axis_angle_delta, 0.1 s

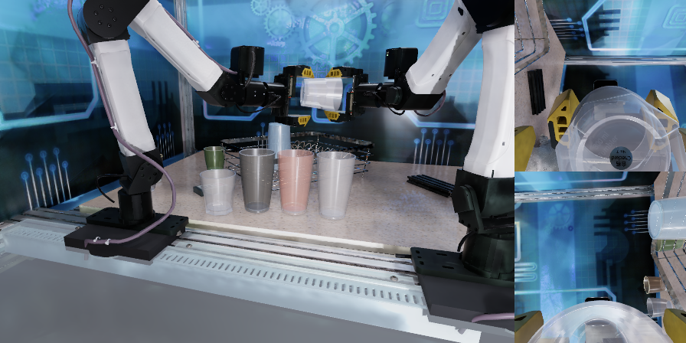R 372 -31 263, 44 90 -1, -2 -1 -100, 78. L 330 17 258, 73 -68 -7, 4 -6 100, 90. Camera -508 -101 294, 92 28 -27, 29 -96 0

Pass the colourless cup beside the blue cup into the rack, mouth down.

right gripper: 3.7
left position: 0.3 -0.2 1.3; rotation: 0.05 -1.00 -0.01 2.0; gripper: 9.1
